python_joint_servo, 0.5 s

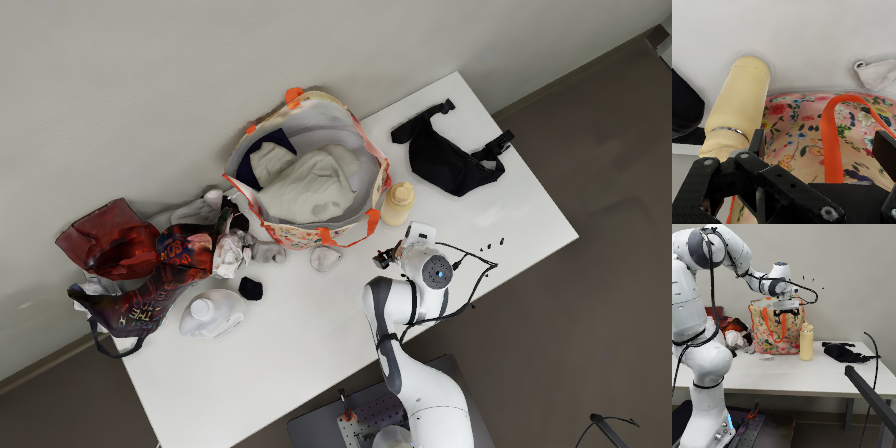R joints -25 -11 2 -130 12 142 -39, 544 -201 308, 40 -1 -92, -12 99 -7, 88. Camera 347 59 1599, 24 -10 -97, -39 -92 0
arm.servo_j([-0.429, -0.185, 0.041, -2.276, 0.214, 2.471, -0.682])
arm.gripper.move(0.088)

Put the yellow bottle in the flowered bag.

arm.servo_j([-0.630, 0.053, 0.097, -2.093, 0.492, 2.561, -0.943])
